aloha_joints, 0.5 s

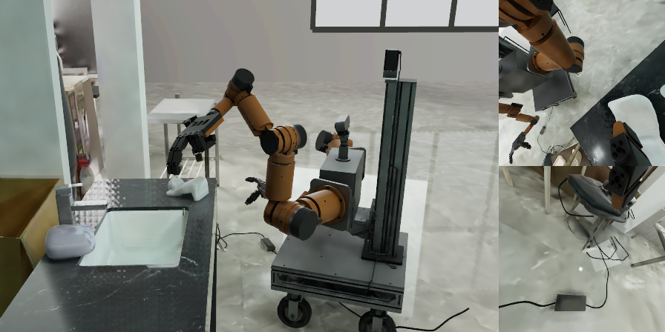R joints 114 -95 58 34 -83 -106 -27, 661 -517 -498, 72 15 -68, -15 99 5, 150, tips -94 -46 167, -184 -207 115, -161 -231 111, -37 -91 42, -19 -109 35. L joints -97 86 -96 53 -96 -117 146, 494 614 143, -13 -17 -98, -35 93 -12, 151, tips -95 46 167, -183 208 115, -160 232 110, -37 91 42, -19 109 35. Torso joints 42. Base. Camera -244 2234 774, 29 -89 -34, -95 -31 0
[-1.688, 1.493, -1.681, 0.921, -1.677, -2.039, 2.548, 1.00, -0.095, 0.046, 0.167, -0.183, 0.208, 0.115, -0.160, 0.232, 0.110, -0.037, 0.091, 0.042, -0.019, 0.109, 0.035, 1.981, -1.656, 1.004, 0.595, -1.442, -1.845, -0.477, 1.00, -0.094, -0.046, 0.167, -0.184, -0.207, 0.115, -0.161, -0.231, 0.111, -0.037, -0.091, 0.042, -0.019, -0.109, 0.035, 0.042, 0.000, 0.000, 0.000]

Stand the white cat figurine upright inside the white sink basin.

[-1.688, 1.493, -1.681, 0.921, -1.676, -2.039, 2.548, 1.00, -0.095, 0.046, 0.167, -0.183, 0.207, 0.116, -0.160, 0.232, 0.110, -0.037, 0.091, 0.042, -0.019, 0.109, 0.035, 1.981, -1.656, 1.004, 0.595, -1.442, -1.845, -0.477, 1.00, -0.094, -0.046, 0.167, -0.184, -0.206, 0.116, -0.160, -0.231, 0.112, -0.038, -0.091, 0.042, -0.019, -0.109, 0.035, 0.042, 0.014, -0.004, -0.029]
